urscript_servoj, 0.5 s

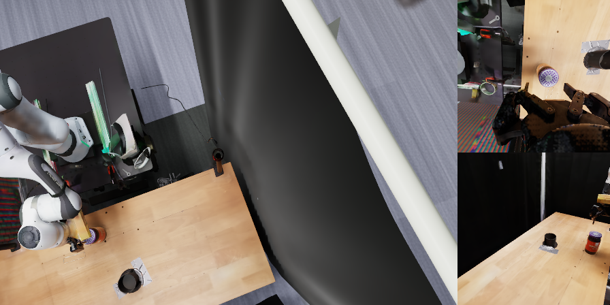R joints -19 -15 22 -153 9 140 75, 407 14 189, -1 0 -100, 99 16 -1, 88. Camera 543 613 1545, -20 6 -98, 29 96 0
servoj([-0.3317, -0.2591, 0.3776, -2.6655, 0.1629, 2.4400, 1.3082])
rq_move(0)

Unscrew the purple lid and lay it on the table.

servoj([-0.3682, -0.1804, 0.4100, -2.6263, 0.1204, 2.4854, 1.4652])
